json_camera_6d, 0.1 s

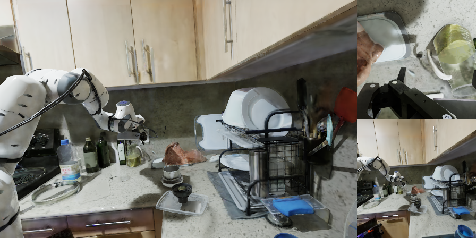R -280 167 1184, 7 74 67, -99 -2 11, 87. Camera 481, -7 -99 -11
{"arm": {"position": [-0.280, 0.167, 1.184], "rotation": [-0.095, 0.669, -0.737, -0.993, -0.015, 0.115], "gripper": 0.087}}

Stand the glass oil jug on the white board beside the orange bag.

{"arm": {"position": [-0.301, 0.159, 1.222], "rotation": [-0.006, 0.719, -0.695, -1.000, 0.003, 0.013], "gripper": 0.087}}
